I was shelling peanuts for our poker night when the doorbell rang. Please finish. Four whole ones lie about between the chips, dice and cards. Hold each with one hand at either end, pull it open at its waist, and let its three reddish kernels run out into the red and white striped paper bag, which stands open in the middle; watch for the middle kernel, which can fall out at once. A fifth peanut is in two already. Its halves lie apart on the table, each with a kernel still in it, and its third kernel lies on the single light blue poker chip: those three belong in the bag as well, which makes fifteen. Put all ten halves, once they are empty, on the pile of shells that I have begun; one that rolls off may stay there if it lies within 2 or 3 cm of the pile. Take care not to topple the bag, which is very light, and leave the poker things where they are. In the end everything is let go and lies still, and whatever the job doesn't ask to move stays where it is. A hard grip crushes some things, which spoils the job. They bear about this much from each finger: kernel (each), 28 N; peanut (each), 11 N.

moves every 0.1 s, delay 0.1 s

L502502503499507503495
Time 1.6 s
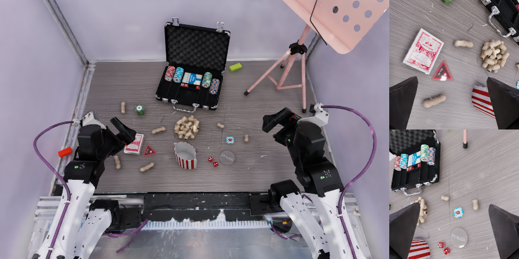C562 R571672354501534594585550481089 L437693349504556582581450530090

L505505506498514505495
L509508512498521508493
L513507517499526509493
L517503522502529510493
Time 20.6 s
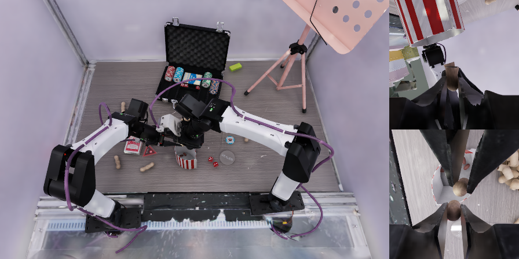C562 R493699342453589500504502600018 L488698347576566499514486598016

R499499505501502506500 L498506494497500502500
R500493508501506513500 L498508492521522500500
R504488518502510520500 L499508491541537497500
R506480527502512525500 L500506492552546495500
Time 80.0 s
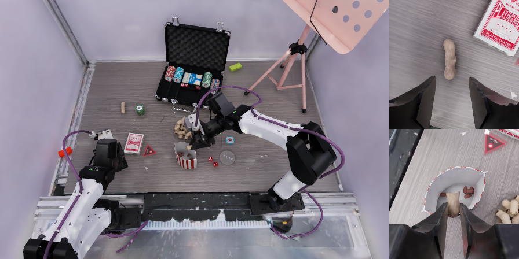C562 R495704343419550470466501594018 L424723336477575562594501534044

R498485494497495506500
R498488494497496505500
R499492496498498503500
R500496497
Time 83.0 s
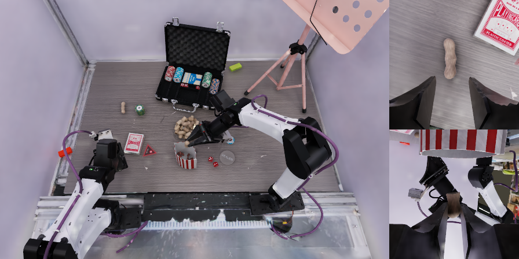C562 R496698342428564472545511411018 L424723336477575562594501534044

R503515498551452514500
R504515498557448516500
R505515496559445517500
R505516494560443517500
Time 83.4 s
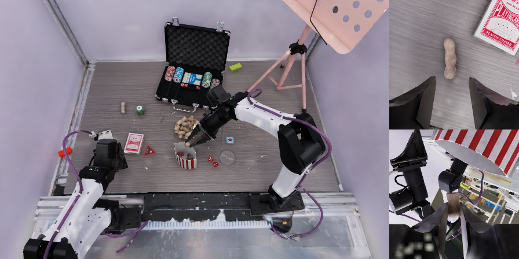C562 R495698344428564473568556454018 L424723336477575562594501534044

R504517494560442517500
R504518496560442517500
R505519498560443517500
R505518500560443517500
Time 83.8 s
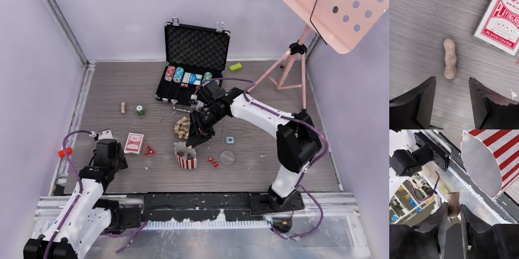C562 R495697343430565471559576527018 L424723336477575562594501534044

R505517501561443517500
R504513502561442518500
R503509503562442520500
R503504504563441521500
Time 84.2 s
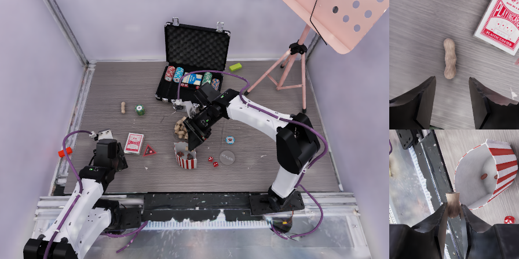C562 R495701341433567469516554583018 L424723336477575562594501534044

R503502504563441522500
R508505504547464512500
R513508504531487504500
R516507506518504499500
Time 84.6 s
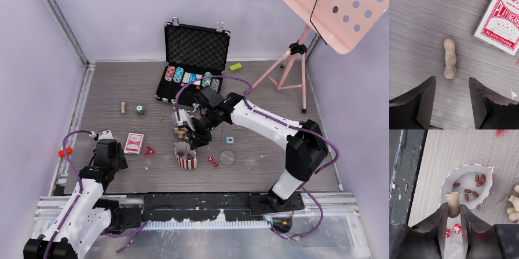C562 R496699341433569473473511596018 L424723336477575562594501534044

R514504508512510498500
R511503509508512498500
R510505508505512497500
R509508507503511496500
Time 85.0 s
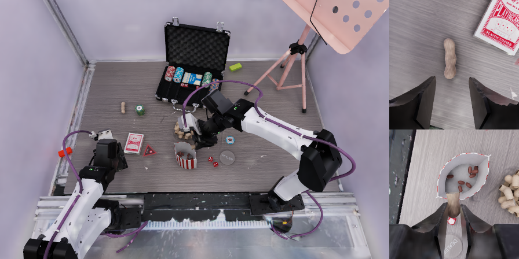C562 R500697341431570483479503598018 L424723336477575562594501534044

R509507507503514496500
R510506508503517496500
R511506507503519496500
R507504507503515497500
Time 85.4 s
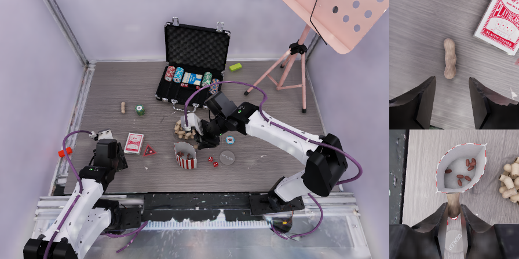C562 R503697342431572491491503600018 L424723336477575562594501534044

R503505506502510498500
R500507505502506498500
R500509504502504498500
R500509504503503498500
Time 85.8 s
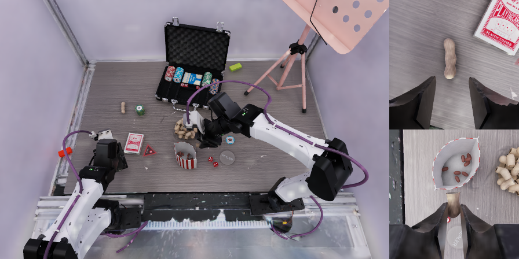C562 R504696343431572496497503600018 L424723336477575562594501534044

R500509503503503498500
R500508503502502498500
R499503502
R499500503
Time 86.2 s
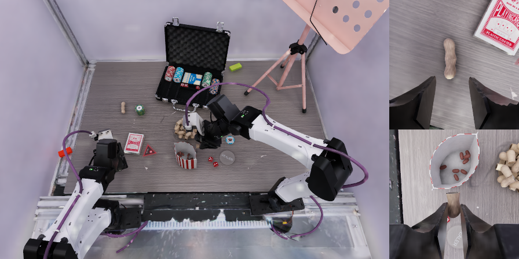C562 R504699343432573499500502600018 L424723336477575562594501534044

hold
hold
hold
hold
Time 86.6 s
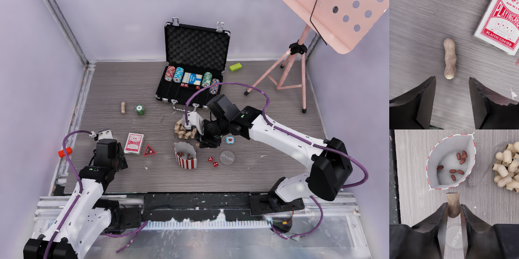C562 R504699344432573500500501600018 L424723336477575562594501534044

R498502509500504500500
R495503520500508499500
R492505534500510499500
R490507546499512499500
R489503549500511500500
R489500552502511501500
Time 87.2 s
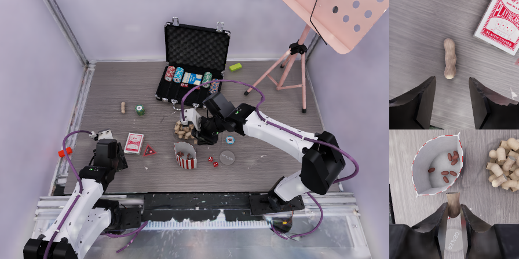C562 R501702353434575504509503600018 L424723336477575562594501534044

R488500551502510502500
R488502551502510502500
R489508551502511501500
R491513551502511501500
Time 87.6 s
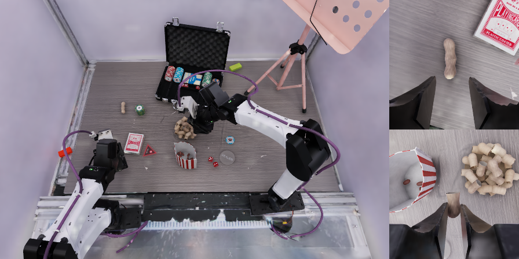C562 R498705365435575510518502598018 L424723336477575562594501534044

R491513549502510501500
R492517541502510501500
R494518533502510501500
R496517525502509501500
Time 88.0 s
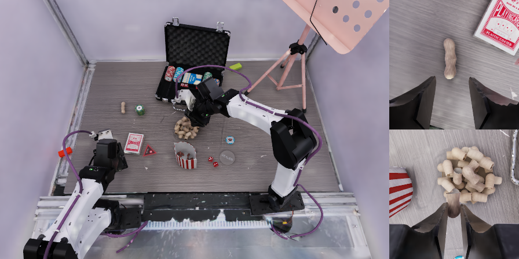C562 R496712376437576515526502597018 L424723336477575562594501534044

R498516521502508501500
R500516517501507501500
R502517512500507500500
R503518509500507500500
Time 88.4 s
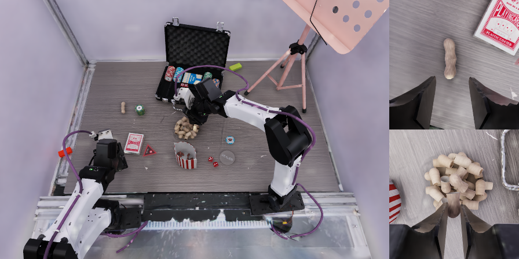C562 R495714379436574520531501595018 L424723336477575562594501534044

R504517508500507499500
R504517507500507499500
R503516507500507499500
R502516506499506499500
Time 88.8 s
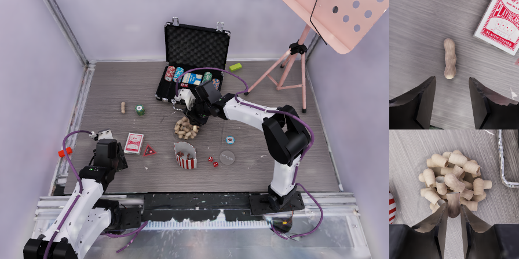C562 R495717381438574524536500593018 L424723336477575562594501534044

R502513504499504499500
R501510503499503499500
R501508502
R501507502
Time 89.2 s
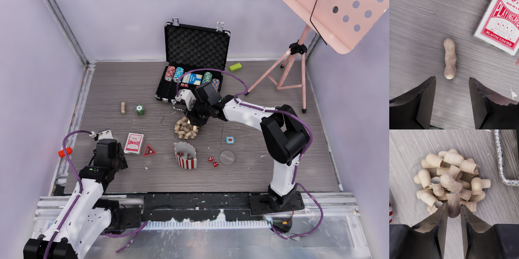C562 R496719381438575526539500592018 L424723336477575562594501534044

R501507501
R501507501
R501507501
R501506500
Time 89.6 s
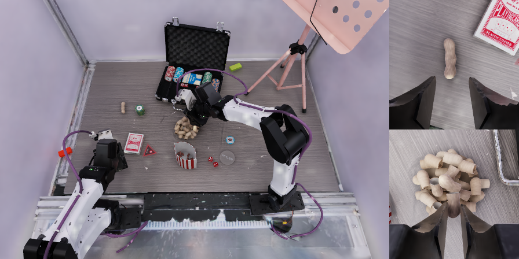C562 R496720382439575526540501592018 L424723336477575562594501534044

R501503500
hold
hold
hold
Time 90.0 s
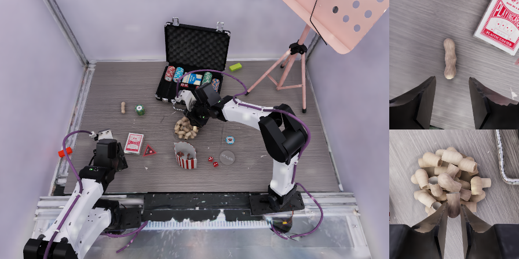C562 R496721382440575526540501592018 L424723336477575562594501534044

L499503500501499499500
L497505501
L496508502
L496511503500498499500
L496514502
L497513501
L497512501501499500495
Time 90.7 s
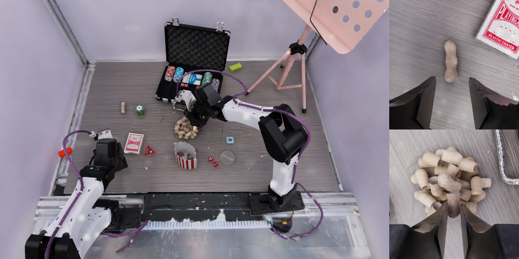C562 R496721382440575526540501592018 L423725337476576561593501536044

L498511501501500500495
L499513500501500500493
L499514500501500500493
L499514500501500500493
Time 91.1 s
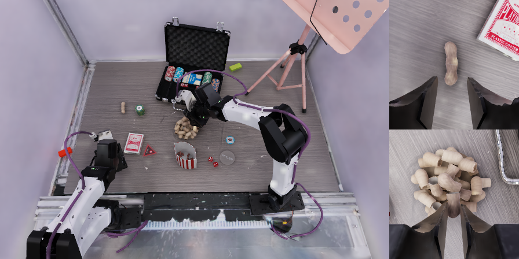C562 R496721382440575526540501592018 L423727337476575561593500536037

L499514500501500500493
L498514500501500500493
L498512500501500500495
L499509500
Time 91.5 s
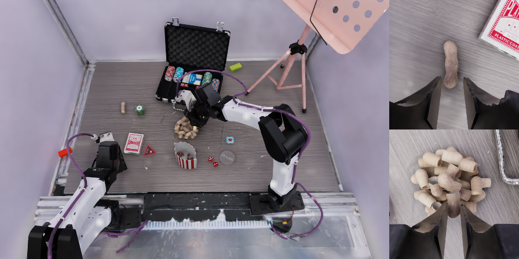C562 R496721382440575526540501592018 L423731337476575561593501536028

L499505500
L499504500
L499505498
L499505498
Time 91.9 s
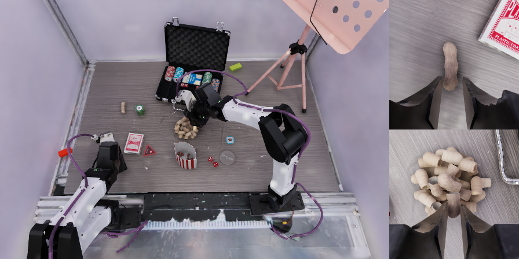C562 R496721382440575526540501592018 L423731338476575562593500536028

L499505498
L499502499
hold
hold
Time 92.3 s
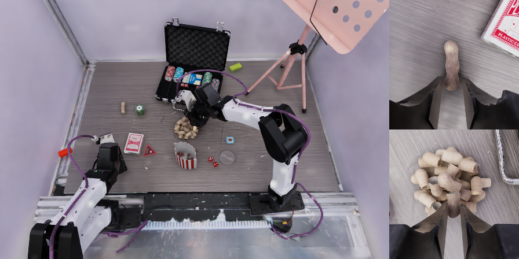C562 R496721382440575526540501592018 L423732337476575562593500536028

hold
hold
R500500500500500500512 L500500499500500500495
R500500500500500500512 L500500499500500500495
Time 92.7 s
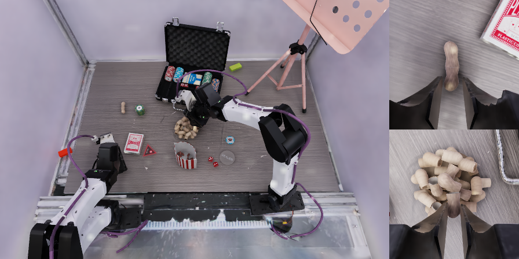C562 R496721382440575526540501592020 L423732337476575562593500536027

R500498500500500500510 L500500499500500500493
R500495500 L500500500500500500493
R500485500 L500499500500500500493
R500476500 L500500500500500500495
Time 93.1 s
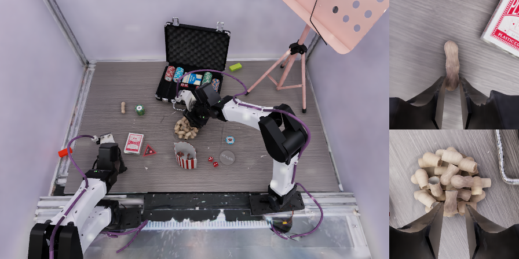C562 R496721382440576526540501592029 L423732337476575562593500536018

R503473497502498505509
R506472495505495510509
R511473487506493514507
R514476482507491516500
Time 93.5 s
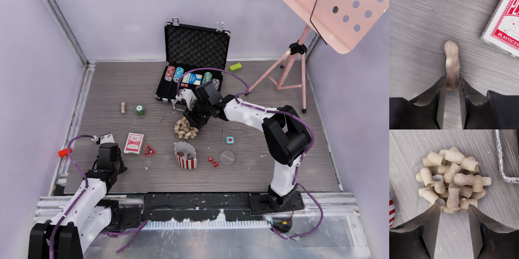C562 R498717379436573525539502592038 L423732337476575562593500536018

R512475480508490517500 L500494500
R508472478509489519500 L501489500
R505470477509489520500 L505480501502507500500
R503469476509489520500 L509472502504515501500
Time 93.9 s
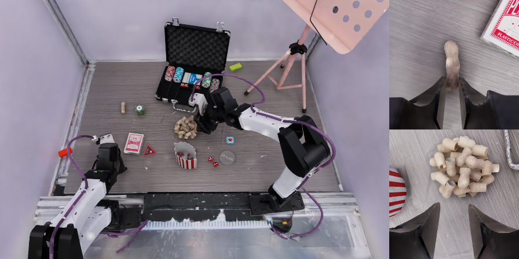C562 R504713372426563524533503594038 L423731336477575562594500535018

R501470474509488520500 L516465505506521502500
R500471473508488520500 L521464505507525502500
R498471471508488520500 L526468504506527502500
R497471471507489519500 L530472502505529502500
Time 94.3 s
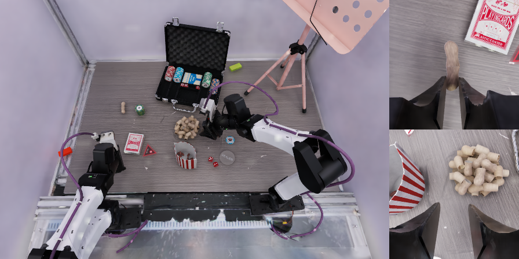C562 R506707364415549521525503597038 L427722338488568572599499517018

R495471469506489519500 L534473503505529501500
R494471469505489520500 L535473504506529500500
R492473468504490520500 L537473504507529499500
R491475468503490520500 L537472504508529499500
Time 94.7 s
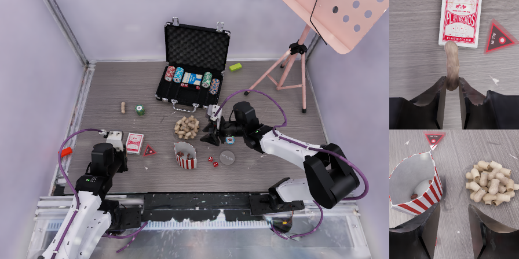C562 R506701355407533516517501598038 L434716338507564577600499492018

R489474470503490519500 L539472504509530498500
R486474470503489520500 L540471505509530497500
R486476474504489520500 L541472506509530496500
R488479478503489520500 L543470507510530495500
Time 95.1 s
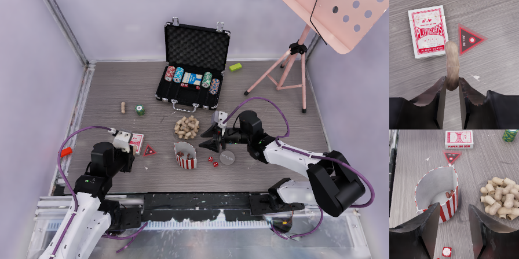C562 R504697347402518510510503599038 L443712338527560575594499467018

R491482486503492515500 L544468509512530494500
R493486491502494510500 L545468509512530493500
R495488493502496506500 L545468509513530493500
R496493494502496503500 L546466509513531492500
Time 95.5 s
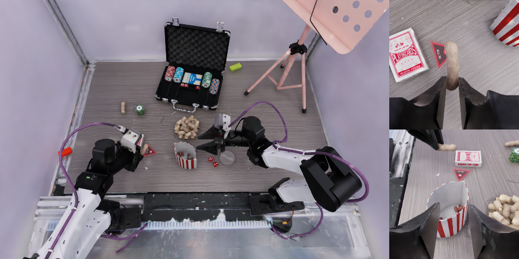C562 R502693345400506506506501600038 L453709339548554569583497444018

R497498494500497502500 L547466509513531491500
R498500495 L547466508512531490500
R498501496 L547466507512531489500
R499503497 L547466506512531489500
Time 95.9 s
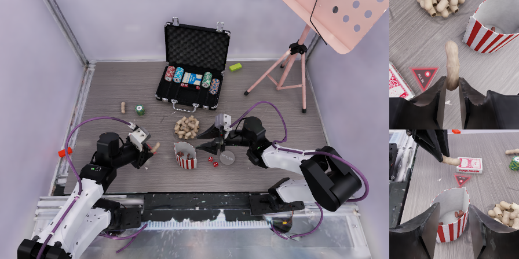C562 R501692344400504504504500600038 L463706340568548556566495425018

R500503498 L547467506512531489500
R500502499 L547468505511531488500
R501502500 L546470504511531488500
L542472503510528488500
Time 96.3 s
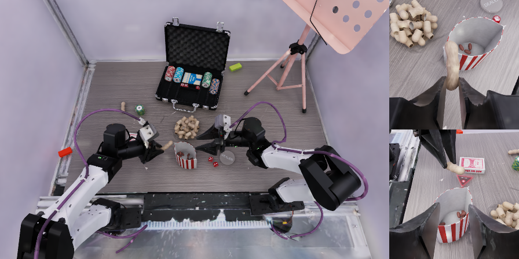C562 R501692343400504503503501600038 L474703342583539539545494411018

L535475501509524490500
L530477500508522490500
L526480500507520491500
L524483500506518492500
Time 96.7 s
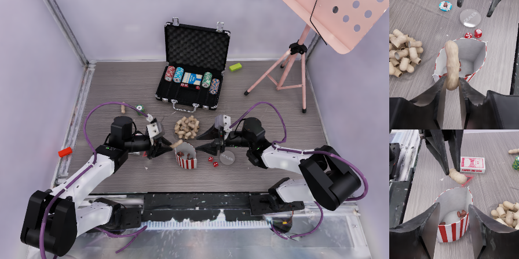C562 R501692343400504503503501600038 L481700343592532524527495404018

L522485498505517493500
L519485498504515493500
L517488498504516492500
L515491498503519492500
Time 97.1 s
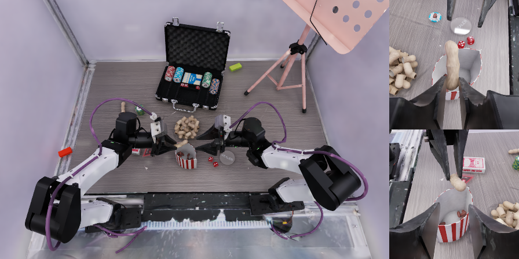C562 R501692343400504503503501600038 L485700343595528515517495402018

L514494497503521492500
L510492497503517493500
L507491494502512494500
L504491493500508496500
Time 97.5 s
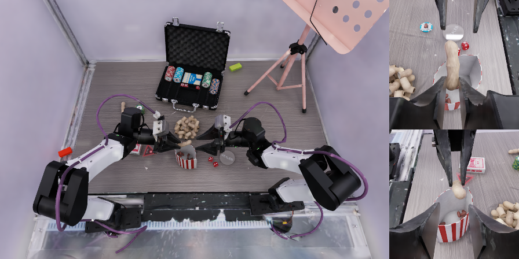C562 R501692343400504503503501600038 L488700343597523502503498400018

L503492495499506497500
L503493496498504497500
L503493497498504497500
L503494497498503498500
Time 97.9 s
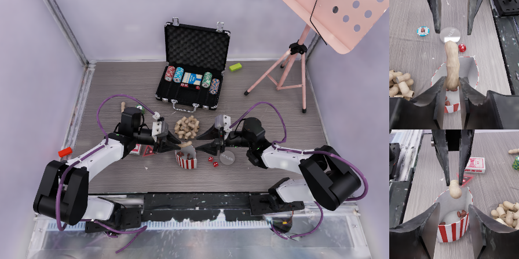C562 R501692343400504503503501600038 L488699342598521500500499400018

L502496499498502499500
hold
L500501498
L500503498
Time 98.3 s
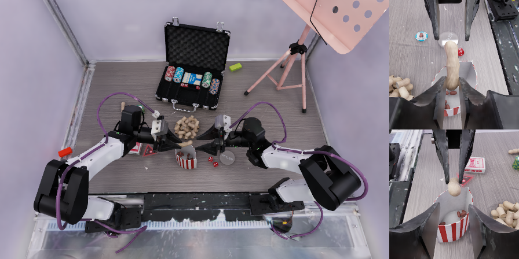C562 R501692343400504503503501600038 L489698342598520497498498400018

L500502499
hold
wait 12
R497499501500500500495
R494499501500500500495
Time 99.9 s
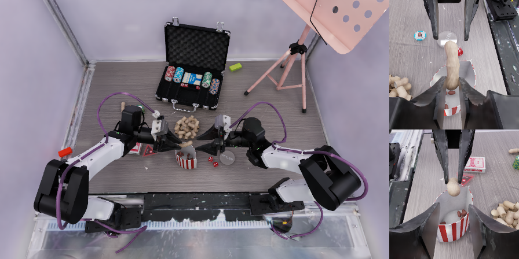C562 R501693343400504503503501600038 L489698342598520497498498400018

R491499501500500500493
R488499501501500500493
R486497501501500500494
R485494503
